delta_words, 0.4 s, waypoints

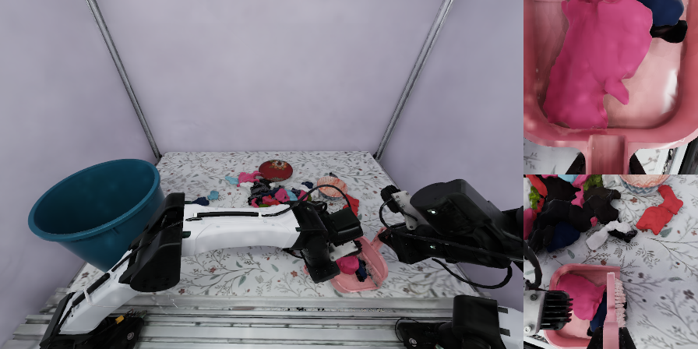R 286 404 250, -19 80 57, 96 2 29, 7. L 155 532 235, 31 95 7, 23 0 -97, 25. Camera 579, -1 64 77, 100 1 0

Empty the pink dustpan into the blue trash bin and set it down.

R right 1 up 60 away 5 tipaway 1 cw 4 tipleft 1 close 7 L close 25
